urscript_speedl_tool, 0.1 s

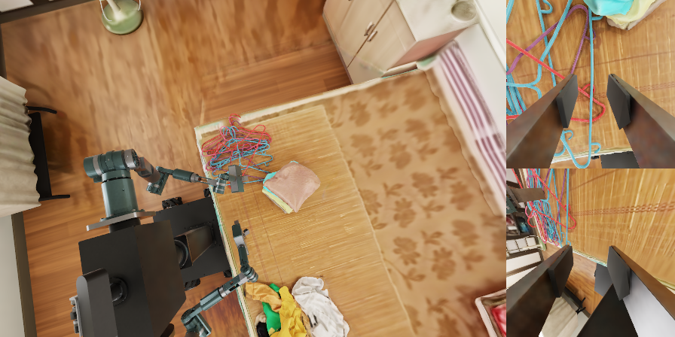R -89 1230 -111, -19 78 60, 23 63 -74, 38. L -62 1280 148, 30 95 4, 15 -1 -99, 31. Camera 1401, 0 99 17, 100 0 0

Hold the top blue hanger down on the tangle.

speedl(in_tool([-0.082, -0.139, 0.225, 0.38, 0.00, 0.00]), a=5) # right
rq_move(161) # right
speedl(in_tool([-0.008, 0.004, 0.107, 0.00, 0.00, 0.00]), a=5) # left
rq_move(161) # left
